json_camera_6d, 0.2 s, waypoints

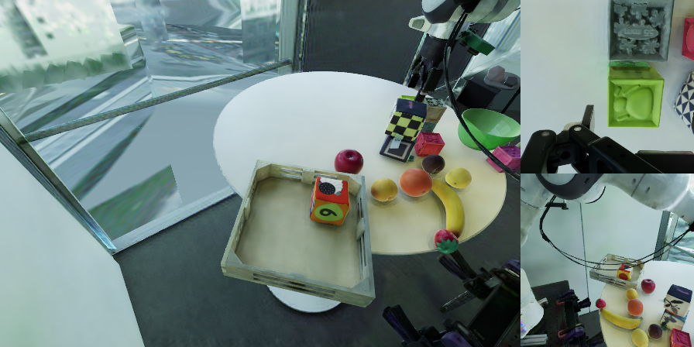R 473 -243 774, -2 70 71, -19 70 -69, 88. Camera 518, 0 -69 -72
{"arm": {"position": [0.473, -0.243, 0.774], "rotation": [0.982, 0.146, -0.120, -0.188, 0.698, -0.691], "gripper": 0.088}}

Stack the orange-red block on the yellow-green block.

{"arm": {"position": [0.485, -0.260, 0.722], "rotation": [0.984, 0.131, -0.123, -0.180, 0.705, -0.686], "gripper": 0.088}}
